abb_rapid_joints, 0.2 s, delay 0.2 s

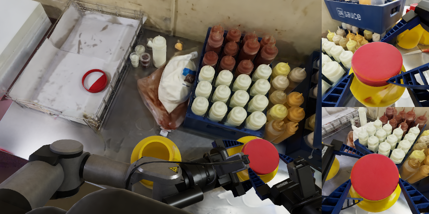R joints 19 -42 -21 -126 99 -60 48, 346 -270 237, 62 52 -59, 64 -77 1, 96. L joints -41 16 -71 -102 -14 42 38, 345 -223 212, 55 -76 -36, -81 -59 0, 99. Camera 133 -23 925, 39 13 -91, 31 -95 0
T_ROB_R: MoveAbsJ [18.7,-42.3,-21.0,-125.7,98.6,-59.7,48.2], vmax, fine, tool0;
T_ROB_R: g_MoveTo 95.7;
T_ROB_L: MoveAbsJ [-40.8,16.2,-70.5,-102.3,-14.3,41.8,38.3], vmax, fine, tool0;
T_ROB_L: g_MoveTo 98.7;

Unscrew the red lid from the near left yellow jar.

T_ROB_R: MoveAbsJ [14.8,-45.5,-20.5,-119.3,91.3,-63.1,40.5], vmax, fine, tool0;
T_ROB_R: g_MoveTo 55.4;
T_ROB_L: MoveAbsJ [-46.4,20.8,-71.8,-100.5,-6.6,33.2,39.7], vmax, fine, tool0;
T_ROB_L: g_MoveTo 58.3;
